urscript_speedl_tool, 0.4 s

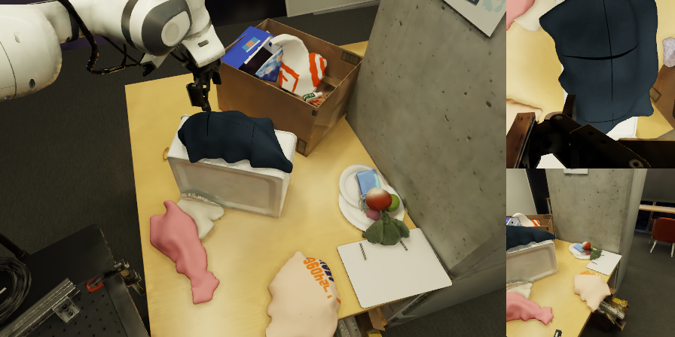R -104 573 666, 12 99 11, 24 -13 96, 89. Camera 1044, 0 79 61, 100 0 0

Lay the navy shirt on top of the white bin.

speedl(in_tool([0.003, -0.011, -0.021, 0.00, 0.00, 0.00]), a=5)
rq_move(1)
